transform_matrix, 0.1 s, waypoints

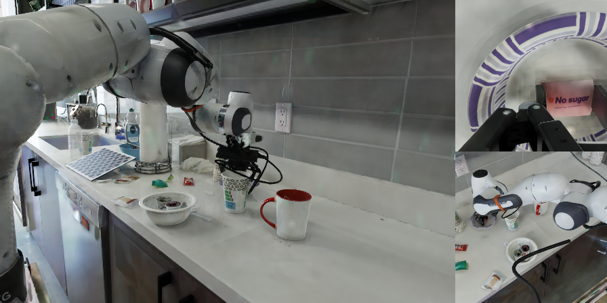R 739 364 17, 10 9 -99, -62 78 1, 46. Camera 29 -424 366, 63 75 -20, 77 -63 3
matrix: -0.774 -0.624 0.103 0.739 -0.617 0.781 0.093 0.364 -0.139 0.008 -0.990 0.017; gripper: 0.046

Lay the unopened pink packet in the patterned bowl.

matrix: -0.778 -0.616 0.128 0.745 -0.614 0.787 0.057 0.363 -0.135 -0.034 -0.990 0.024; gripper: 0.007
